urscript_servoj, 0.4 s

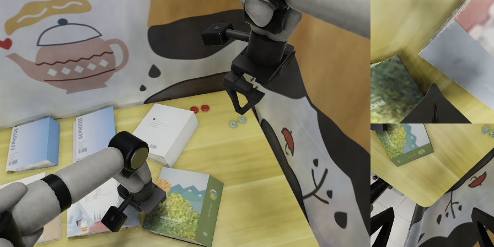R joints -117 36 -88 -82 69 82 -51, 404 -142 365, 0 3 -100, 67 -74 -3, 89. L joints -56 29 -72 -90 -111 -72 -7, 388 92 17, -1 -1 -100, 77 64 -1, 0. Camera 31 66 791, 61 -13 -78, -21 -98 0
servoj([-2.0394, 0.6263, -1.5291, -1.4339, 1.2063, 1.4233, -0.8876]) # right
rq_move(3) # right
servoj([-0.9752, 0.5044, -1.2495, -1.5773, -1.9434, -1.2592, -0.1278]) # left
rq_move(255) # left

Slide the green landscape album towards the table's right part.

servoj([-1.0217, 0.4854, -1.3335, -1.6141, -1.9336, -1.2249, -0.1315]) # left
